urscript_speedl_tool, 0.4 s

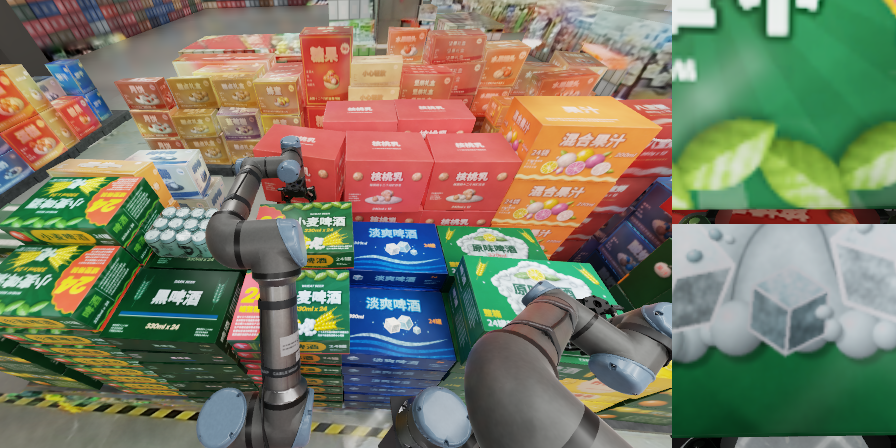R 618 800 279, 2 98 19, 99 1 -13, 87. L -181 787 897, 0 100 -3, -100 0 0, 87. Camera 1865, -2 71 71, 100 3 0

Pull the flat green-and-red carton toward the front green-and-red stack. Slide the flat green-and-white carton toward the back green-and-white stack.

speedl(in_tool([0.017, -0.012, 0.002, -0.01, -0.01, 0.02]), a=5) # right
rq_move(1) # right
speedl(in_tool([0.000, 0.000, 0.000, 0.00, 0.00, 0.00]), a=5) # left
rq_move(2) # left
